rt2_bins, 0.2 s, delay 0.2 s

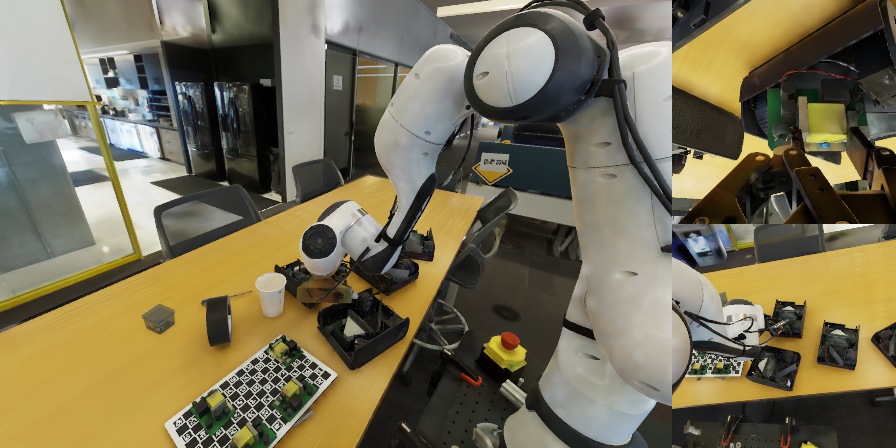R 599 -46 106, 46 -52 -72, 75 66 0, 34. Camera 117 462 603, 59 -68 -42, -74 -67 4

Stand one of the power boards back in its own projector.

0 128 128 128 127 127 128 254
